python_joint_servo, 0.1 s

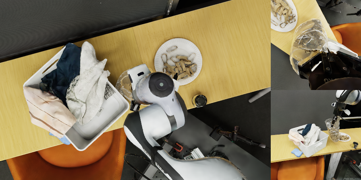R joints -38 13 18 -116 10 131 -44, 578 -183 259, 13 16 -98, -30 95 12, 9. Camera 546 -154 1315, 5 -5 -100, -80 -60 -1
arm.servo_j([-0.664, 0.228, 0.306, -2.020, 0.181, 2.293, -0.772])
arm.gripper.move(0.009)

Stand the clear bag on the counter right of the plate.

arm.servo_j([-0.670, 0.207, 0.306, -2.001, 0.195, 2.251, -0.765])
arm.gripper.move(0.000)
